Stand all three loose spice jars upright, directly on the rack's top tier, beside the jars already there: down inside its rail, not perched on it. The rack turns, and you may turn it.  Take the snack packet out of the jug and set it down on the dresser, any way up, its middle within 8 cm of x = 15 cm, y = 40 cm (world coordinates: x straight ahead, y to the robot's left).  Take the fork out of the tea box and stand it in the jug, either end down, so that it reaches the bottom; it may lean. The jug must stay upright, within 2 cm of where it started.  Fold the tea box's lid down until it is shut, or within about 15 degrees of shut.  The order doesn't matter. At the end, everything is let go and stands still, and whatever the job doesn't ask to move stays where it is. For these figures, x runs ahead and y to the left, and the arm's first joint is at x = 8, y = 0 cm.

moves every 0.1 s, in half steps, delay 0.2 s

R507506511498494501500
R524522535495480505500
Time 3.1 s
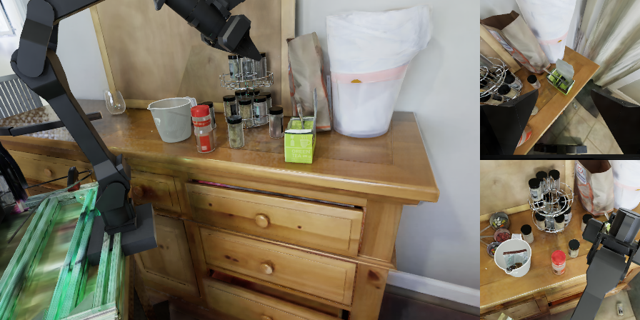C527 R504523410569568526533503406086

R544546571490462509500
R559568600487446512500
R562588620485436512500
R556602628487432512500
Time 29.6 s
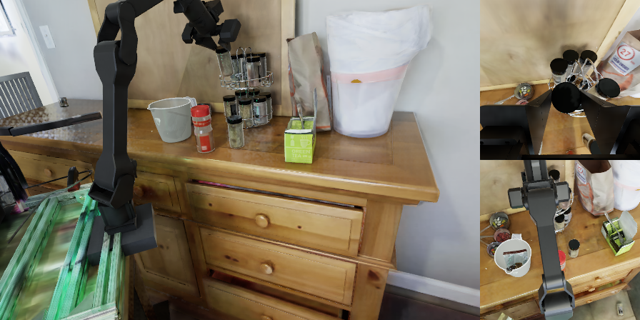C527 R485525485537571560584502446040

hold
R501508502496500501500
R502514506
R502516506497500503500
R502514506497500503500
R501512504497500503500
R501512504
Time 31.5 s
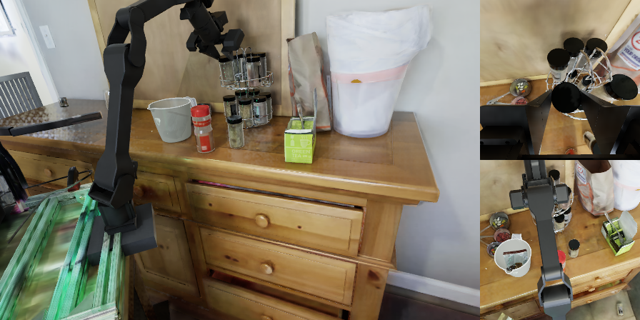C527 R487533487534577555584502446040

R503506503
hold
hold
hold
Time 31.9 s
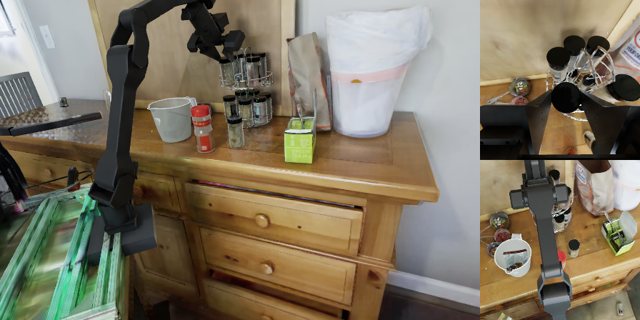C527 R487534488533578554584502446040

hold
R500502500500500500514
R500502500500500500514
R500502500500500500508
hold
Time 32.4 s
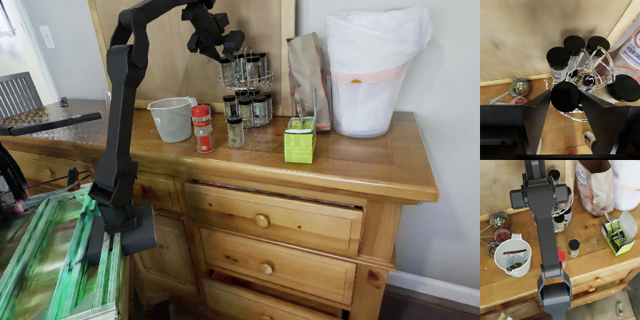C527 R487534488533578554584502446051

hold
hold
hold
hold
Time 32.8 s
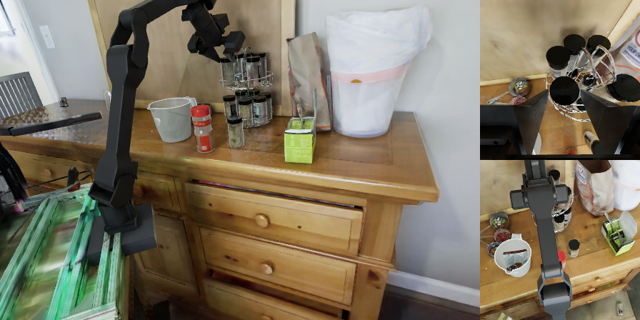C527 R487534488533578553584502446053

R496490493
R490480486502500499500
R489474482503500497500
R489476484505500496500
R490478486
R489478484503498497500
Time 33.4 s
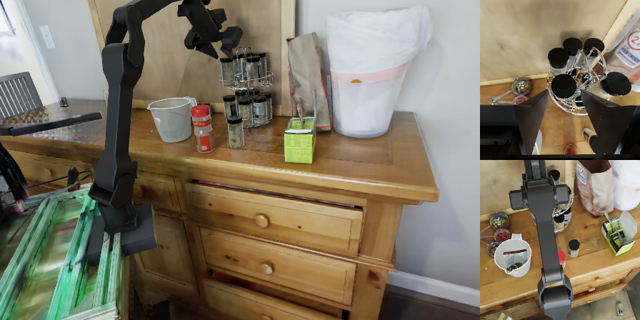C527 R485530485534577555584502446053

R492480486
R496492493
hold
hold
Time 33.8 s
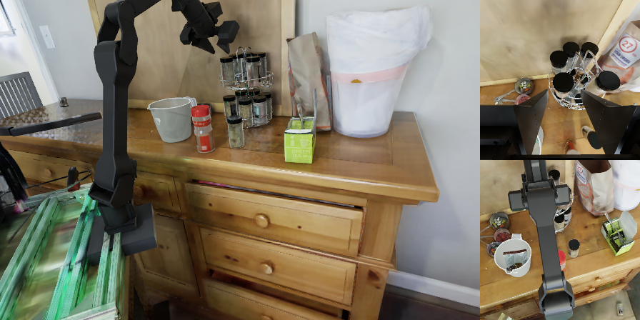C527 R484526482535575557584502446053

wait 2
R501504496500504500500
R508514483499512504500
R516532469496524509500
R520548453493534512500
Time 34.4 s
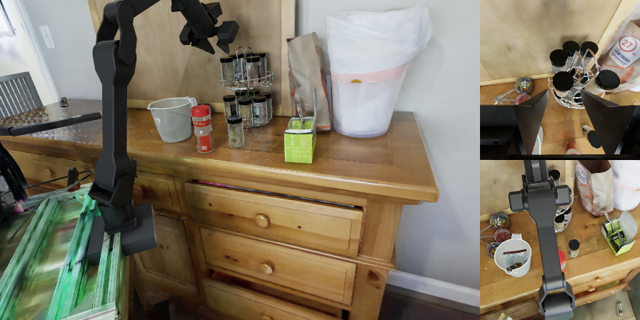C527 R484527482535575556583502445053

R522560438491542513500
R521568426491548513500
R518574416493552512500
R512576409492552510500
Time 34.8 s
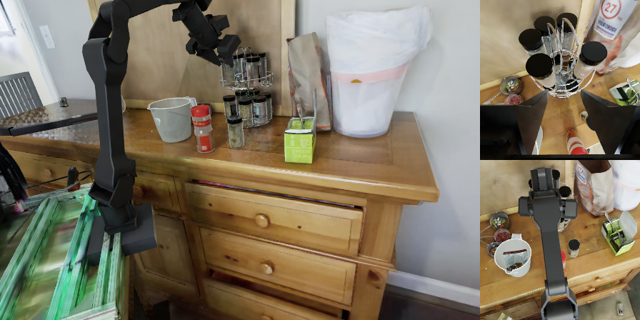C527 R487537471541581542567505426053

R508574409494550508500
R503566414493546504500
R501554427494540502500
R497542445496530501500
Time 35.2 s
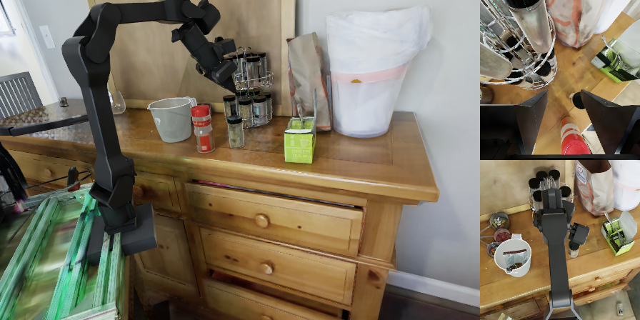C527 R489551453548585522537503407053

R499524465498518501500
R500510485500508500500
hold
hold
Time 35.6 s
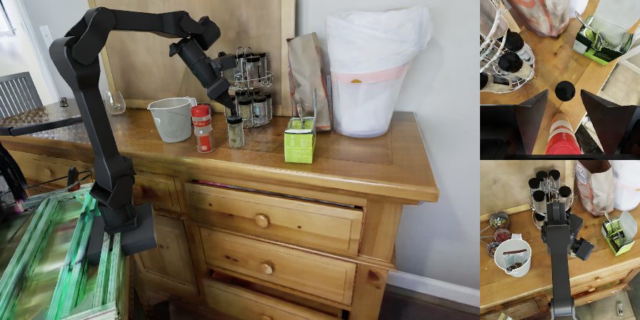C527 R489559443550586510519500402053

hold
hold
R502508499
R504514499
R506516498
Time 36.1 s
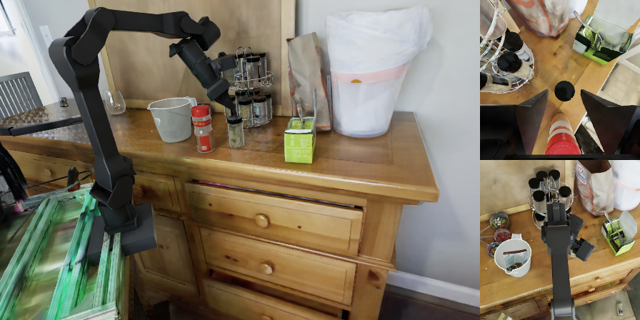C527 R489559443550586510519501402053

R504516501
R504514501
R504512501
R504512501
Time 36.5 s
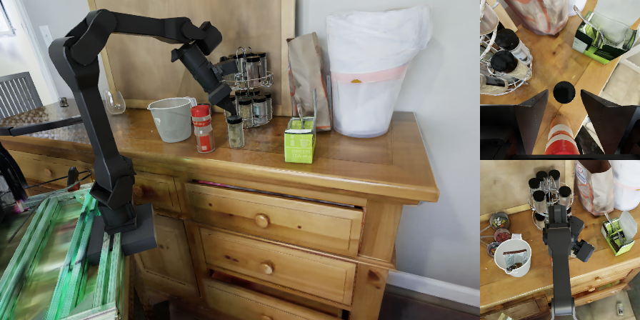C527 R490562443550586510518501402053

R502512499
R502512499
R502508501
R502506501
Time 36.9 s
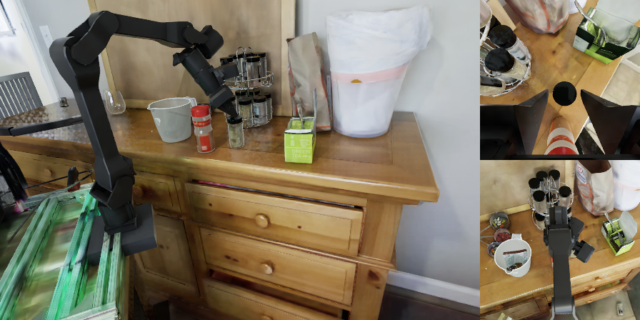C527 R491564443550586510518501402053

R502510499
R502510501
R502508501
R502508501
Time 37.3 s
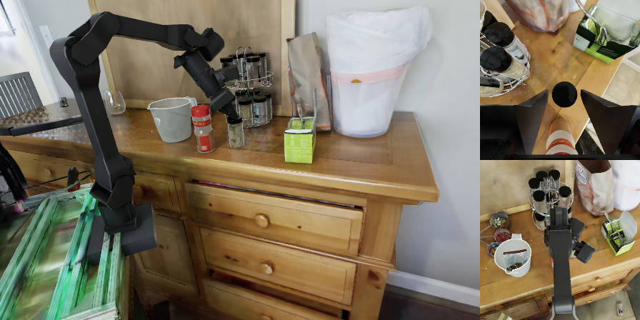C527 R491566443550586510518501402053

R502510499
R502510499
R502510501
R502506501
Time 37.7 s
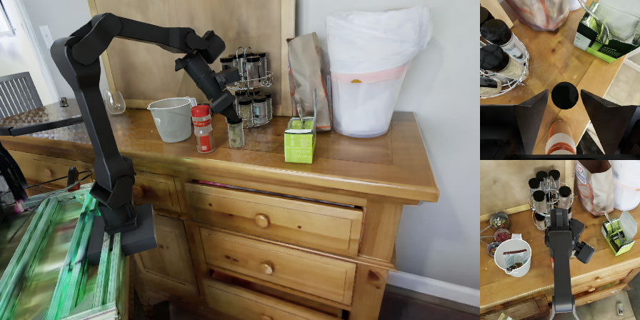C527 R491567443550586510518501402053

hold
hold
hold
hold
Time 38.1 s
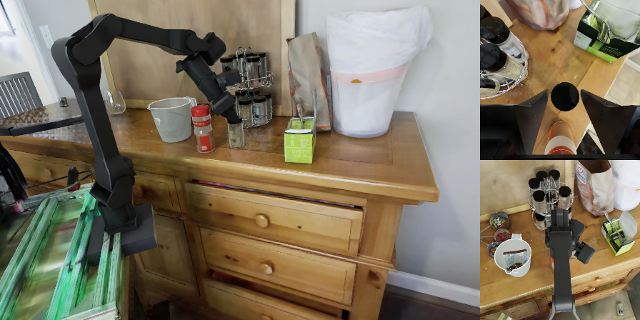C527 R492568443550586510518501402053

R500500500500498500495
R500500500500498500495
R500500500500500500491
R500498500500500500491
R500500500500500500491
R500500500500500500495
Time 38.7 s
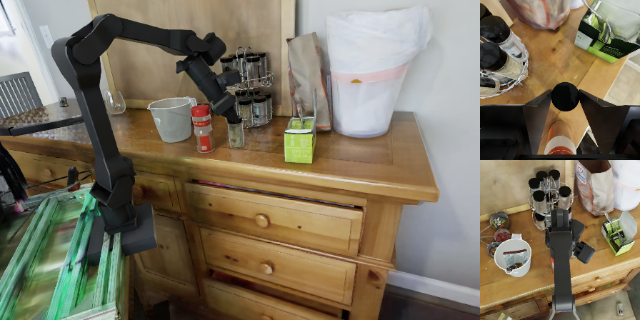C527 R492569443550586511519501402043

R500500500500500500491
R500500500500500500495
R500500500500500500495
R500500500500500500495
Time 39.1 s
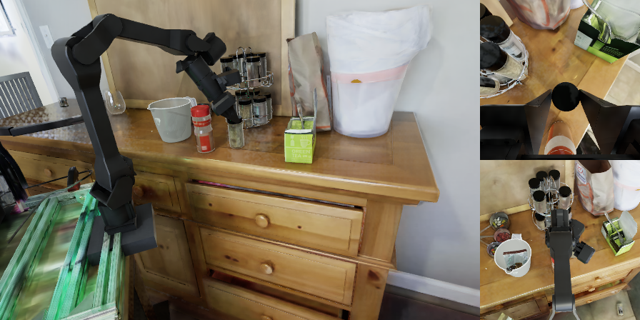C527 R492569443550586511519501402041

R500500500500500500506
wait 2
R501496502
R503482510500494500500
R505462519500488500500
R506446529500480500500
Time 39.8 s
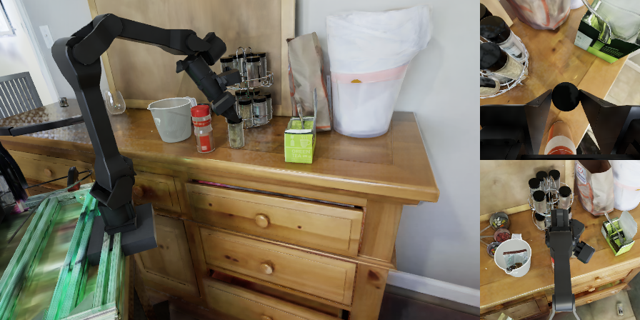C527 R492568443550586511520501402041

R505434534500476500500
R504424536502472499500
R501418535502470499500
R497414534501470498500
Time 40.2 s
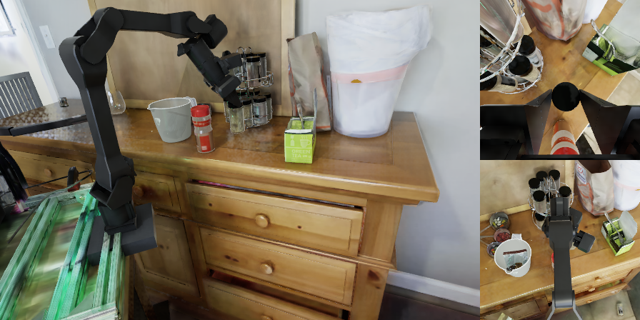C527 R493557449548586518533501406041

R491416529501470498500
R487420522501468498500
R486428518501470496500
R485438512501474496500
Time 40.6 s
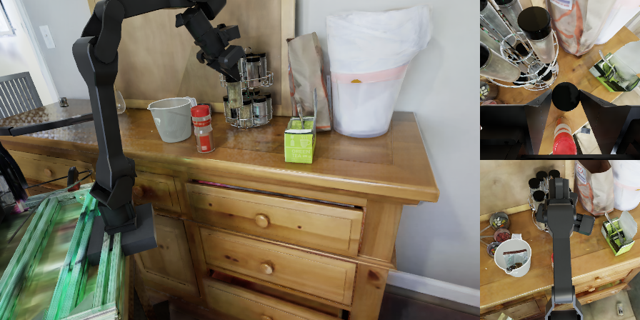C527 R492540456544585529552502415041

R486450508501478496500
R487462506501484498500
R493478504501490498500
R498492501
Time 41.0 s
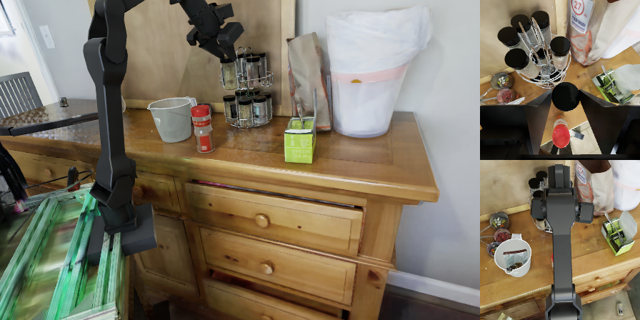C527 R490528458540584538567502425041

hold
hold
hold
hold
